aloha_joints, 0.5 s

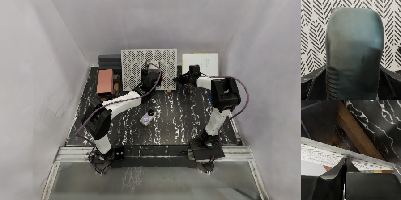R joints 2 108 63 3 -17 80, 479 -206 84, 71 31 -64, -61 -19 -77, 0. L joints -49 102 74 12 -39 -6, 410 -13 223, 96 -16 -22, -17 -98 -6, 69. Camera -150 46 852, 52 -4 -86, -11 -99 -2
[-0.859, 1.781, 1.291, 0.206, -0.677, -0.112, 0.76, 0.030, 1.887, 1.092, 0.060, -0.294, 1.404, 0.00]

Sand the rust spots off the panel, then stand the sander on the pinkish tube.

[-0.969, 1.998, 1.529, 0.249, -0.831, -0.192, 0.31, 0.035, 1.919, 1.112, 0.096, -0.257, 1.408, 0.00]
